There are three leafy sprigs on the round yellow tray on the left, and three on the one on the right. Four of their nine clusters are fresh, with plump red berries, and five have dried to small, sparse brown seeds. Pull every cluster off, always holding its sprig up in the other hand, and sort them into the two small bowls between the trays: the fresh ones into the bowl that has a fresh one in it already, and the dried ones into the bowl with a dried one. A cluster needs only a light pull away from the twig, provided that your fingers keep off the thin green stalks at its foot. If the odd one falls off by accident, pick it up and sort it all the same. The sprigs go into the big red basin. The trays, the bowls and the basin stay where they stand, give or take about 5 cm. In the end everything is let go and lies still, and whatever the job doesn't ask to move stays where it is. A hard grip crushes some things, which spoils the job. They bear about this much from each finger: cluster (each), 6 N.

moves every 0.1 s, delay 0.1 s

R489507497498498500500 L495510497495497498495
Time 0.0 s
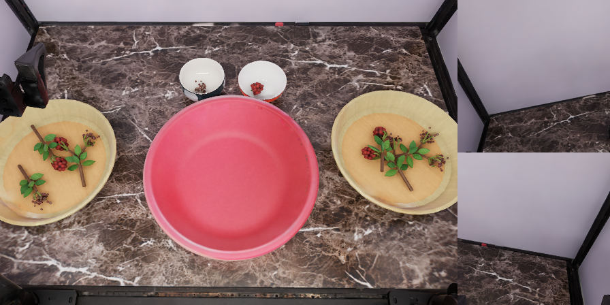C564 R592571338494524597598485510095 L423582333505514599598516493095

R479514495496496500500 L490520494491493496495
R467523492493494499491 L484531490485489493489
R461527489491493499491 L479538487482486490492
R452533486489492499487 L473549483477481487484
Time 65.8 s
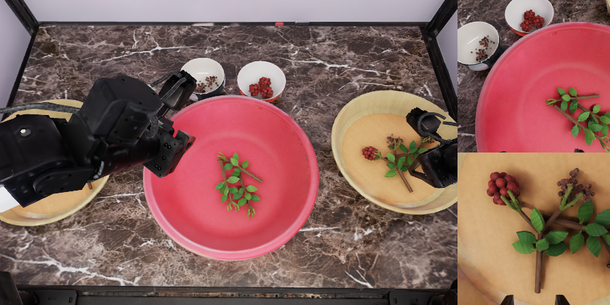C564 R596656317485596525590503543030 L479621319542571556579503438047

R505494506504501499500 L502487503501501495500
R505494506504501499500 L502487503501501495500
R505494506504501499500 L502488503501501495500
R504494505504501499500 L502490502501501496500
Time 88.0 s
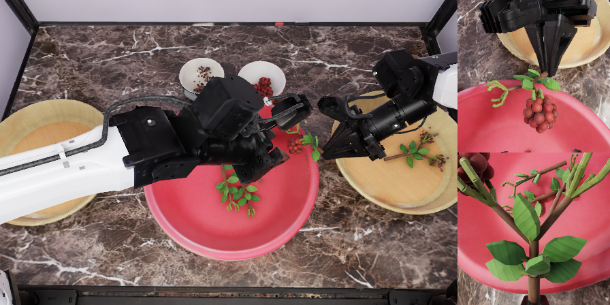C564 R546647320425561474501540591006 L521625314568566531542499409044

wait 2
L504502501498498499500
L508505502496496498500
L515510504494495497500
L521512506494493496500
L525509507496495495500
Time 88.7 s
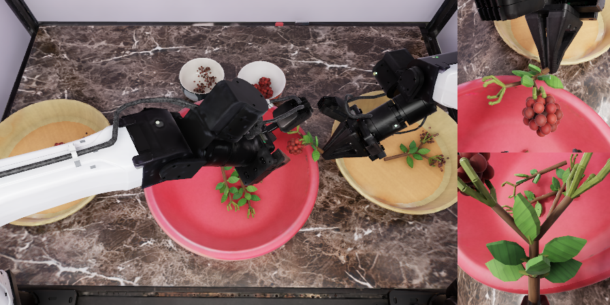C564 R546647320425561474501540591006 L523631315566569530545495411044

L526505507498496494500
L524498505500498494500
L521493503501499493500
L517488501502500494500
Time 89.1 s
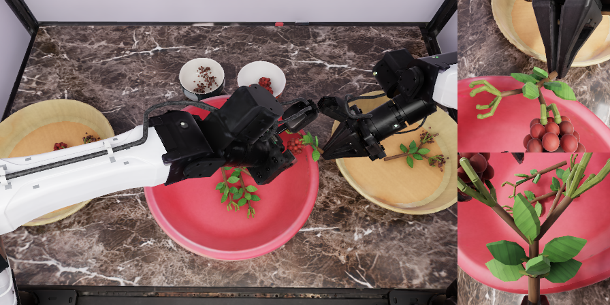C564 R546647320425561474501540591006 L527637317564571529548492413044

L513486499502500494500
L512486499502500494500
L511487498502500495500
L511487498502501495500
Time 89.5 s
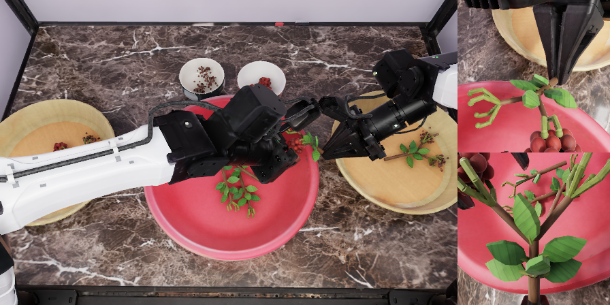C564 R546647320425561474501540591006 L528636318565570530548492413044

L510488497502501495500
L509489498502501496500
L506492499501500497500
L503495500501500498486
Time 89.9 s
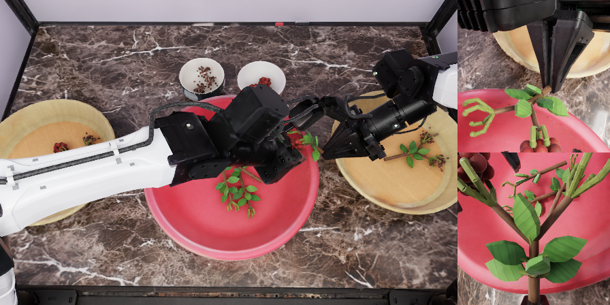C564 R546647320425561474501540591006 L530634317568567530547492412044

L501498501500500499486
L499501500500500500490
L499501499
hold
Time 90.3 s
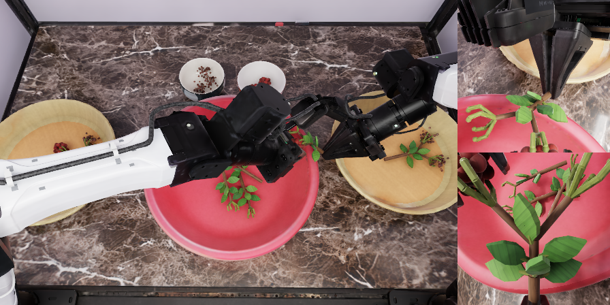C564 R546647320425561474501540591006 L530633317568566532548492413032

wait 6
L499497499
L499493499
L497487498
L496482497
L492476495
L488470492
L477467488
L467462484500499500500
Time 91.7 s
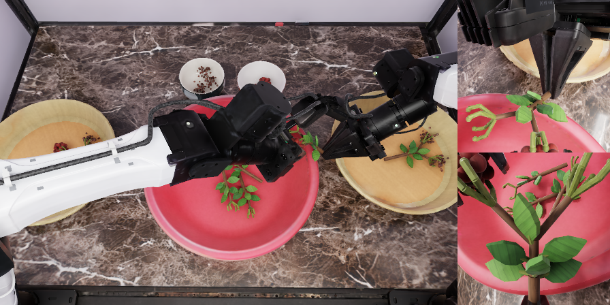C564 R546646320425560474500540591006 L530632317567567531548492413032

R501502501 L465470511502496499500
L470485542504492498500
L477510573504489500500
L479529594504486502500
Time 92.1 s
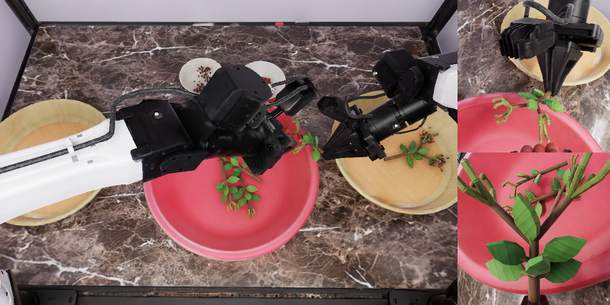C564 R546647320425561474501540592006 L523622320569563535550492414032

R496498499500504499495 L486532598505487502500
R492495498500507497495 L491525594507489501500
R482488495501516492495 L495511593509490498500
R472478495502524488495 L497502593512490495500
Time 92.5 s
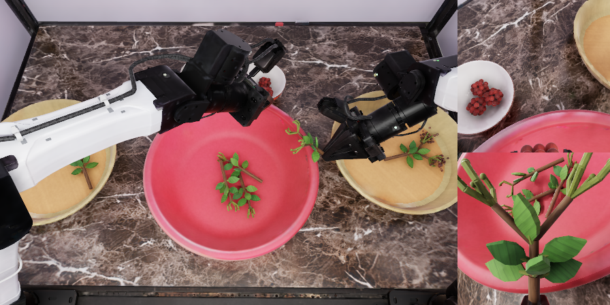C564 R546647320425562476506542591006 L517635351561565546564494424032

R459474493503532485495 L496507585510491496500
R452474496503539483495 L494517576508492499500
R449490500501541483495 L492528555504494502500
R449505503500542484495 L494535537501496504500
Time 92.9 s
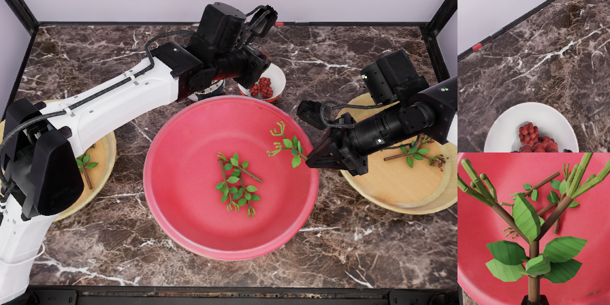C564 R532638312434575497535534587006 L517640379558556558572497431032

R454521506500538487495 L493538520498498506500
R458528507501533490495 L497534512498500505500
R462534508502528492495 L495529506497500506500
R463535508503523494495 L492527503496500507500
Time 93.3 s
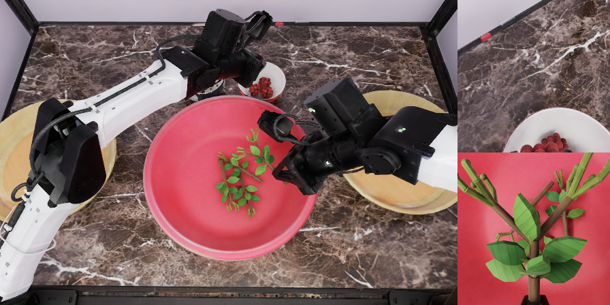C564 R519645308447584512561528574006 L516652383556560557573498432032

R462532505504519496495 L492517503498500505500
R461530504505517497495 L492510502498500505500
R459527503505516498495 L492506502499500504500
R456524503506515499495 L493506501499500504500
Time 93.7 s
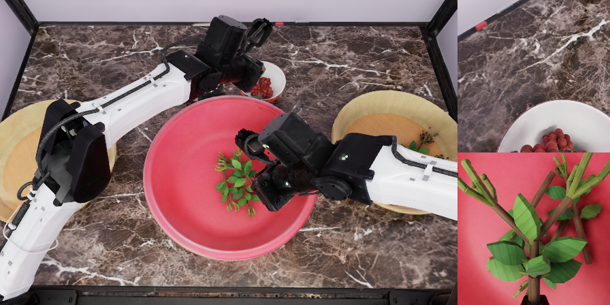C564 R510658305457589517573523564006 L516655383555562556573498432032

R452519504507515500495 L493505502499500504500
R450516505508515501495 L493505502499500504500
R455514505507513502495 L494505502499500503500
R464519505506513500495 L495504502
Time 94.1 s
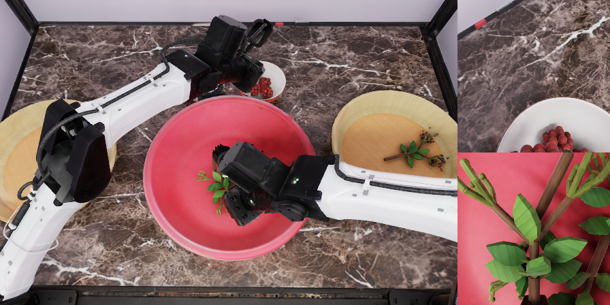C564 R500664303462590522579519558006 L516655383554563556572499431032

R472516504505511500495 L496504501
R476520501504509498495 L498503501
R485519499502506498495
R491518499501504498495
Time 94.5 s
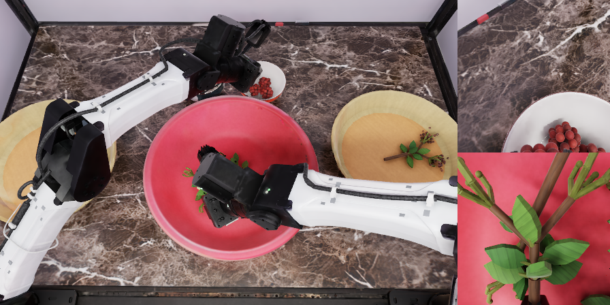C564 R492666304463588529584518552006 L514656383553564555573500431032

R496517498500502497495
R497517498500501497495 L501498500
R497517498501500497495 L501497500
R497517498501500497495 L501498500
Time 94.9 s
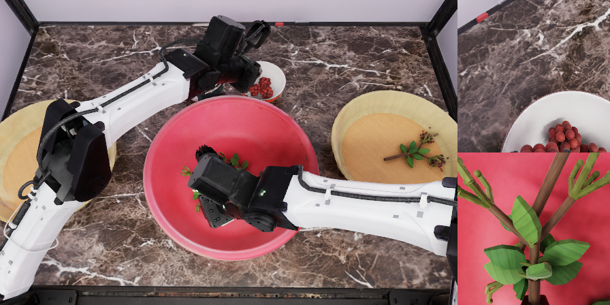C564 R491666304463588530585518550006 L514657384553564555573500431032

R497517498501500497495 L500498501
R497517498501500497495 L500498501
R497517498501500497495 L500498501
R497517498501500497495 L500498501
R497517498501500497495 L500498501
R497517498501500497495 L500498501
R497517498501500497495 L501498500
R497517498501500497495 L501498500
R497517498501500497495 L500498500
R497517498501500497495 L500498501
R497517498501500497495
R497517498501500497495
R497517498501500497495
R497517498501500497495
R497517498501500497495
R497517498501500497495
R497517498501500497495
R497509498501500497495
R497501498501500497495
R497501498501500497525 L500499500500500500506
R497501498501500497525 L500498500500500500506
R496502499501500498522 L499491499500500500505
R493501500 L498484498
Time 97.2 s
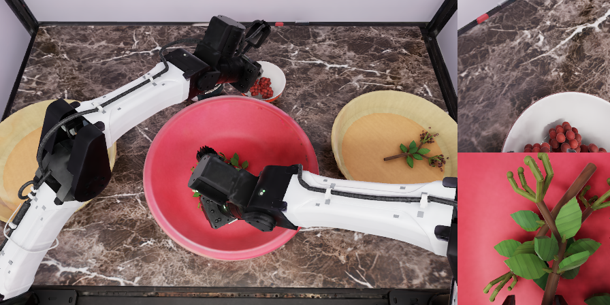C564 R492666303466589529585517550029 L514656384553564556573500431037

R491495501 L491465490499498500500
R491491501 L484449481497496501500
R493476500503500501500 L463445465492488502500
R497463498504500501500 L444445454488481501500
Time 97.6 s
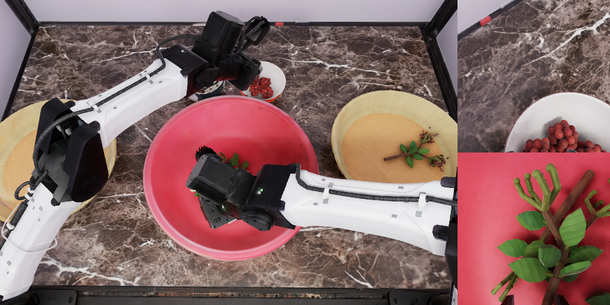C564 R491666303466590529585516550030 L513651382552565556574499432037

R501449497505500501500 L429464445484475502500
R503435497507500502500 L423483445482471503500
R509426502510499504500 L419503446479469504495
R515425506512499504500 L416516445477468505495
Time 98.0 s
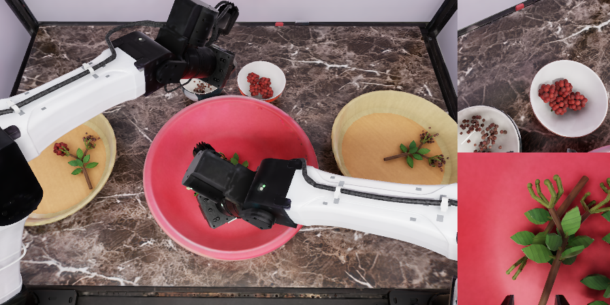C564 R492654302466589530585515551030 L493636366539572558587492452036

R525435514514498503500 L414519443476467505494
R532444520516497502500 L411514443476466505500
R536452528518497502500 L411511442477466505500
R542460532519497501500 L412512439477467506500
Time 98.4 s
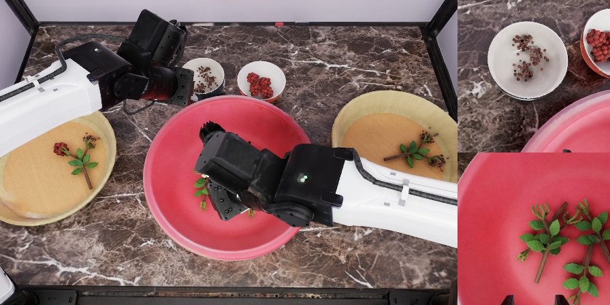C564 R498636304461584538582514555030 L470637353521583552597487482031

R541466533518498501508 L411520436476468507500
R534467531518497502508 L412527434476469507500
R527468528517497503510 L414534435476471507500
R523470526516496503506 L418538435477473507500
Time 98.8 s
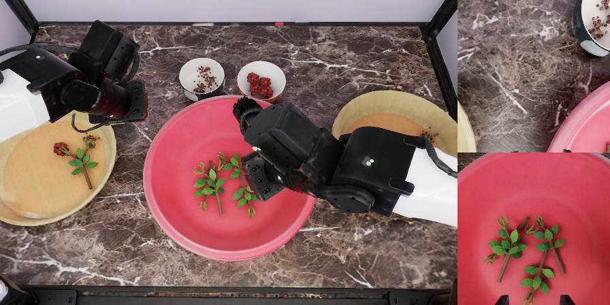C564 R510629311461579546582507557038 L449640340508590542599487509031

R519473524515497503508 L428537441479477506500
R517475522513497502500 L438537444481480505500
R512479517511497502505 L451531452484485504500
R509481514510497503500 L460528456485488503500
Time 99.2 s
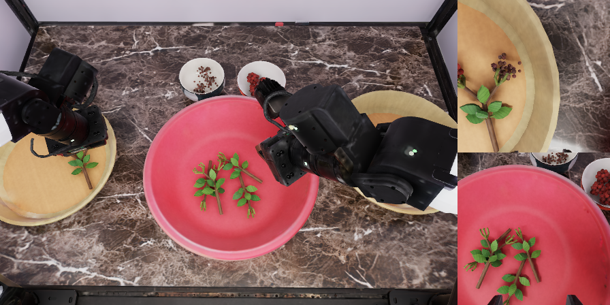C564 R517622317459574553581502559046 L426649327495596528593495536031

R506485511508498503500 L472521464487491503500
R504487509507498503500 L478517468489494502500
R500488507506498503500 L486513473490496502500
R498490505505498503500 L490511475491498502500
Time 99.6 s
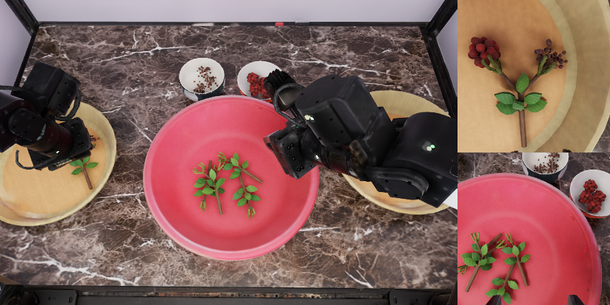C564 R520621319459572555580500560048 L421652323493597524591496542031

R498491504504499504500 L492509478491499502500
R498491504504499504500 L493509478491499502500
R498491504504499504500 L493509478491499502500
R498492504504499503500 L493509479491499502500
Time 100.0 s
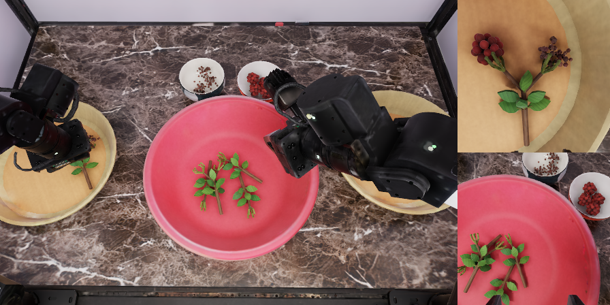C564 R520620319458571556579499561048 L420653322493597523590497543031

R498493503503500503500 L493508480492499502500
R498497502 L495506485494499502500
L497503490497500501500
L499501496
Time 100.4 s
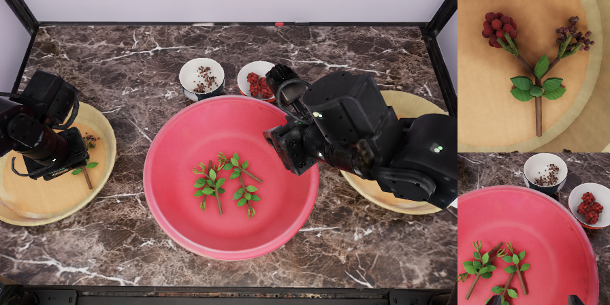C564 R519618320455568558579500561048 L419654318491598517590501543031

R501502500
R501502499
R501502500 L501500502
L501500502
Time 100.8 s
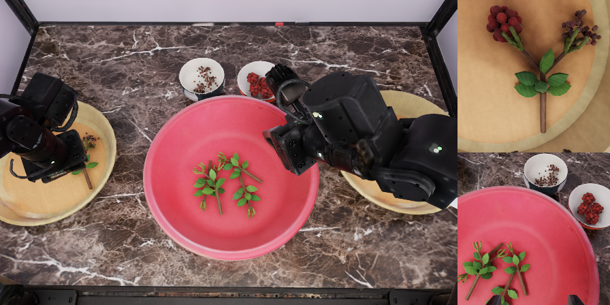C564 R519618320455568558579500561048 L418655317491598516590501544031

L501500502
L501500502
L501500502
L500500502
L500500502
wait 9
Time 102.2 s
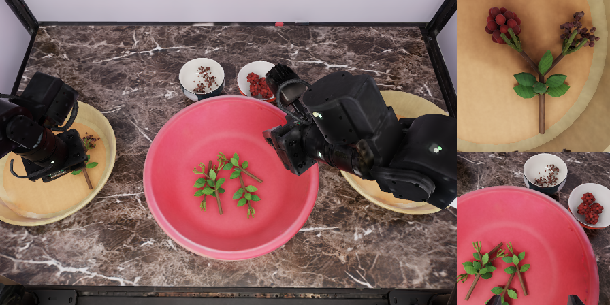C564 R519618320455568558579500561048 L418654317491598517590501544031

hold
L502507504501500500500
L505514508502500499500
L506529508
L506542506
L505542504
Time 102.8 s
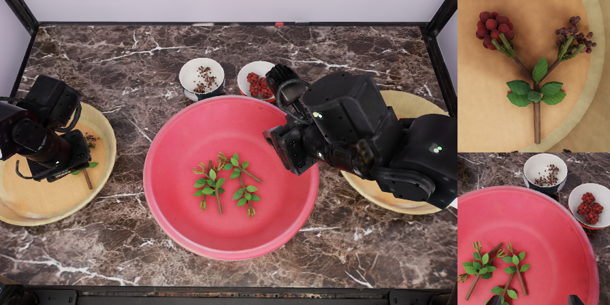C564 R519618320455568558579500561048 L419659318491598518590500544031

L505535505
L505523504502500499500
L503517500501500500500
L503512498
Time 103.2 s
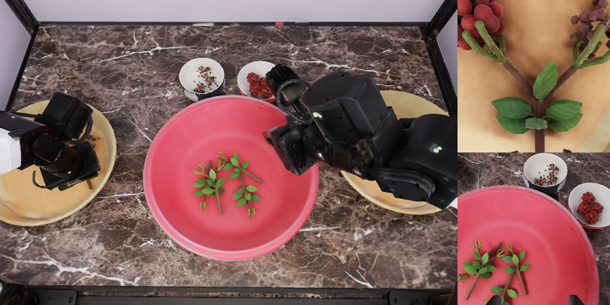C564 R519618320456568558579500561048 L419670318491598517590500544031

L502508498
L502505498
L502504498
L501504497
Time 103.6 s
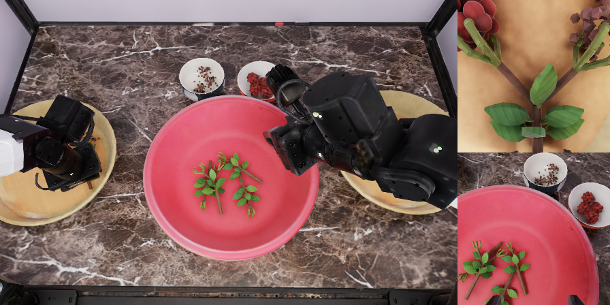C564 R519618320456568558579500561048 L419670319491598518590500543031

L501504497
L501504497
L500503497
L500502498
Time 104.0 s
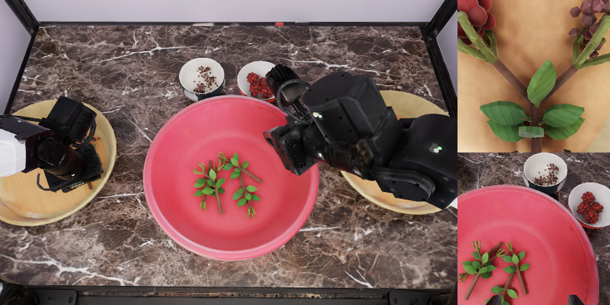C564 R519618320456568558579500561048 L420671318491598517590501543031

L499500500
hold
hold
L499499501500500500469
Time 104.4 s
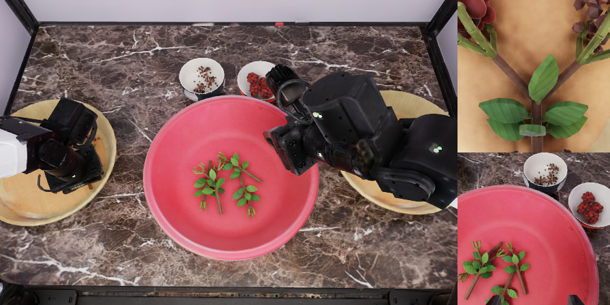C564 R519618320456568558579500561048 L420672317491598516590501544031

L499499501500500500469
L499499501500500500483
L499499501500500500495
L499499501500500500495
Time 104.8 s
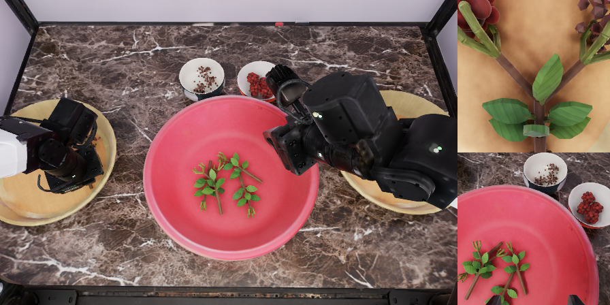C564 R519618320456568558579500561048 L420672317491598516590501544006

L499499501500500500495
L500492501
L500484501
L500468501501502500495
L500453502502504500495
L503437502506516498495
L504429501509527497495
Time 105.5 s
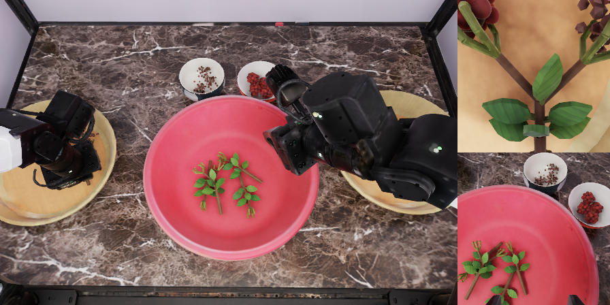C564 R519618320456568558579500561048 L420665319491598517591501542006

L509445497510538496495
L515464496510544496495
L521484497510547496495
L525495499511549496495
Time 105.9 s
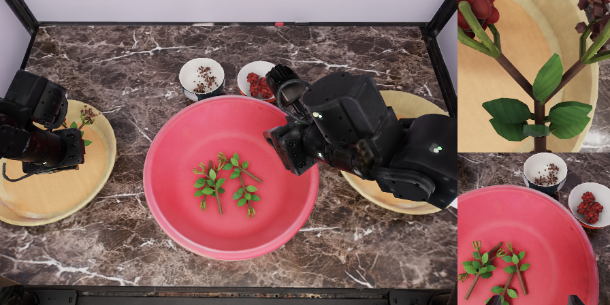C564 R519618320456568558579500561048 L422649320503595531600495507006

L528498502513550494495
L530495506515551493495
L533491509518551491495
L534489509519552490495
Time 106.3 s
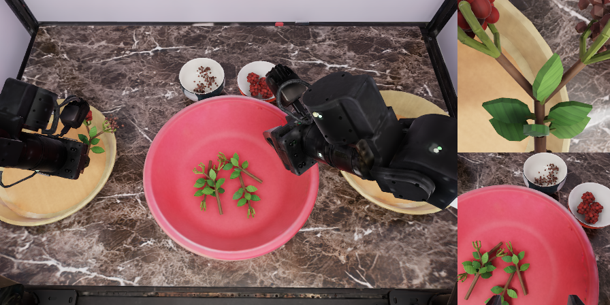C564 R519618320456568558579500561048 L427651319517593532595492470006

L535489507519552490495
L535488507519552489495
L536490506519553489495
L536493504518553489495
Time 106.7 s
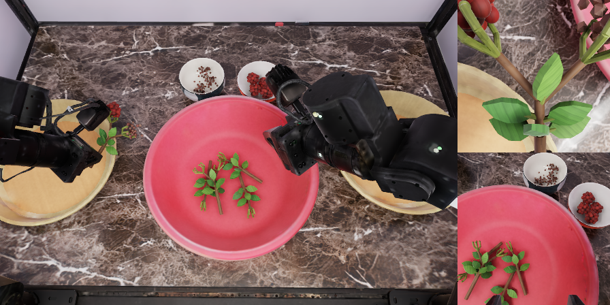C564 R519618320456568558579500561048 L434650321540587530568494427006

R492501499500495500500 L536491504518553489495
R484502498500490500500 L537486505519553488495
R466505497500480501500 L537481507520553487495
R450505496500470502500 L535480505520552486495
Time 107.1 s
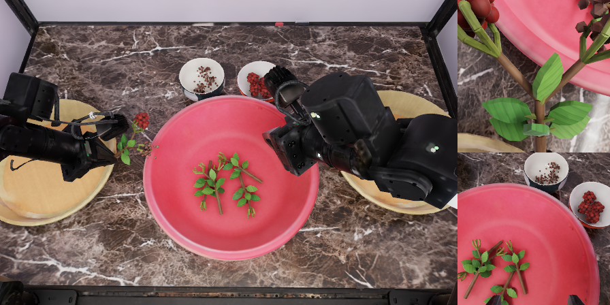C564 R518620320455570556578499563048 L441653322553583518534498406006

R433501495501461505500 L532483500517551487495
R423498493502454507500 L530484496515549487495
R424495490503453508500 L527485494512543488495
R428494488503454508500 L523485491510536488495
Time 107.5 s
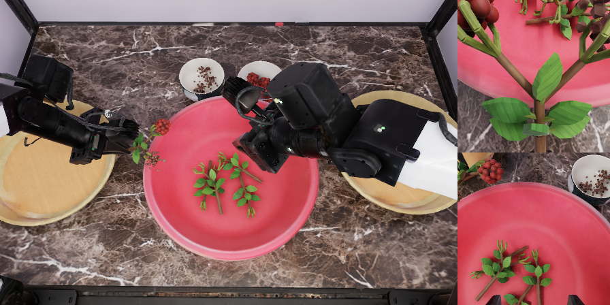C564 R500626321440572536551500586048 L448651326563577502486513402006

R443492486502461508500 L521485488507530489495
R454490486502467507500 L520485487506527489495
R468492485501474506500 L520486488505525490495
R474493486500478504500 L520486489504524490495
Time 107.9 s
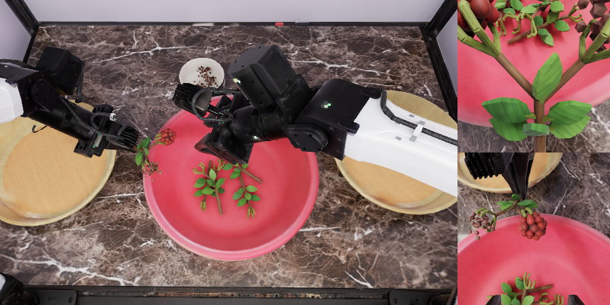C564 R485626320429568518524500597048 L451651326565576492463522409006

R483495487499483503500 L517487489501518491495
R489495489499488503500 L514486489500513491495
R495496489498491502500 L511487489498508492495
R496495490498493503500 L510486490497505492495
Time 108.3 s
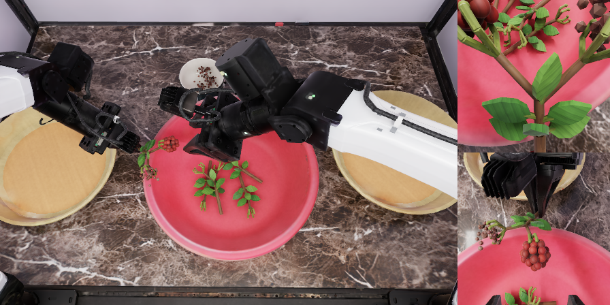C564 R482626319427568512515499599048 L453651326565575487453526416006

R496495491498494503500 L511486492497503492495
R496494492498495503500 L511486493497503492495
R496495494499496502500 L510488493497502493495
R497495496499497502500 L508491495498502494495
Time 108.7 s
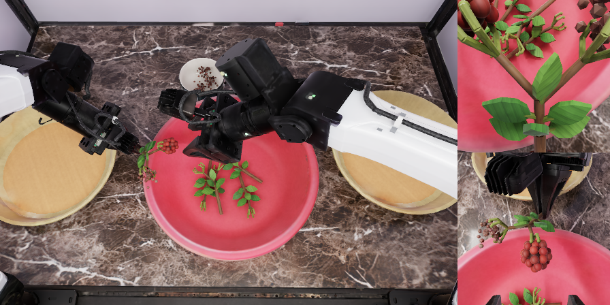C564 R481626318426567508512501599048 L454649325567573484451526417006

R498497498 L505495496498501496495
L502497498
hold
hold
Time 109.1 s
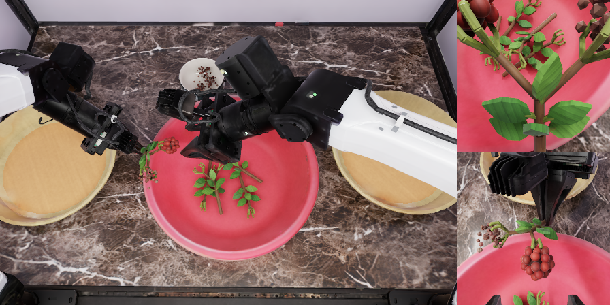C564 R481625317425566506509502600048 L455648323569570482451527417006

hold
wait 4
R496505502
R491508503
R485513504
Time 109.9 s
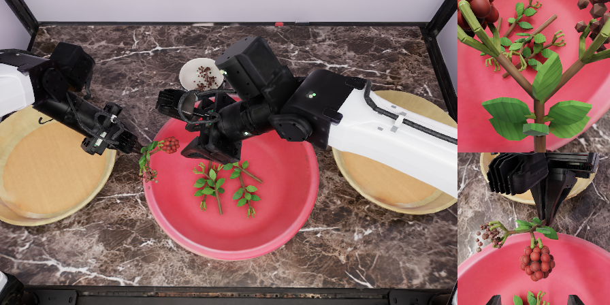C564 R480626317426567505509502600048 L455647323569570482451527417006

R479513505
R477511505
R475508504503501502500
R478503501503501503500
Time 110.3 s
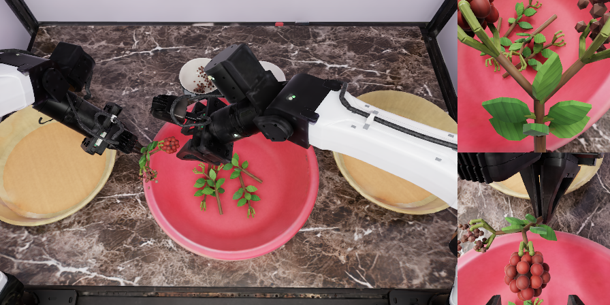C564 R477633319427568504510504599048 L455647323569570482451527417006

R480500499503501503500
R486495498503501503500
R489492500503502503500
R491491500502502503500
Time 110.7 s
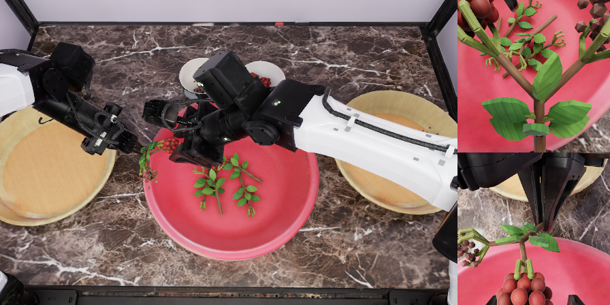C564 R474636319427568505509503600048 L455647323569570482451527417006

R492491499502502503500
R492492499502501502500
R493493498502501502500
R494494498
